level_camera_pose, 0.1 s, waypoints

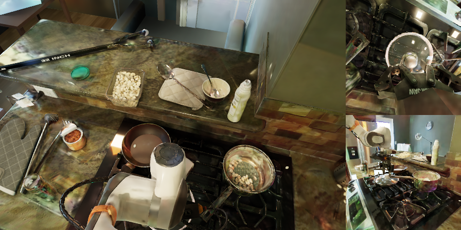R -9 784 218, -2 100 0, -99 -2 -11, 62. Camera 896, 1 80 60, 100 -1 0
R498696305498600500401498489062

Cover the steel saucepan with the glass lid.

R499696304500600500401500490021
